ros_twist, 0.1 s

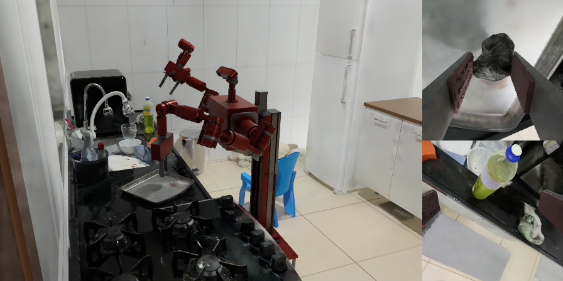R 319 -470 279, 59 2 -81, 50 -80 34, 94. L 501 308 61, 0 0 -100, -55 -84 0, 33. Base. Head 11 39. Camera 787 1846 785, -30 -89 -34, -95 32 0

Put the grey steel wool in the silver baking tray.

right_twist: {linear: {x: 0.000, y: 0.000, z: 0.000}, angular: {x: 0.00, y: 0.00, z: 0.00}}
right_gripper: {position: 0.094}
left_twist: {linear: {x: 0.094, y: 0.161, z: -0.093}, angular: {x: 0.04, y: -0.02, z: 0.04}}
left_gripper: {position: 0.015}
cmd_vel: {linear: {x: 0.000, y: 0.000}, angular: {z: 0.00}}
head: {pan: 0.00, tilt: 0.00}
